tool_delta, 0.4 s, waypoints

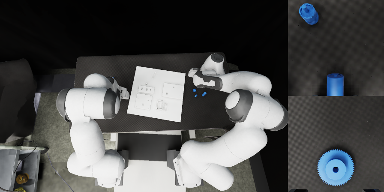R 402 1092 501, 0 100 0, 98 0 -18, 52. L -208 1159 390, 0 100 0, 99 0 -17, 14. Camera 1173, 0 95 32, 100 0 0

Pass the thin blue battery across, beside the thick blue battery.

R500500500500500500501 L500501497500499501516
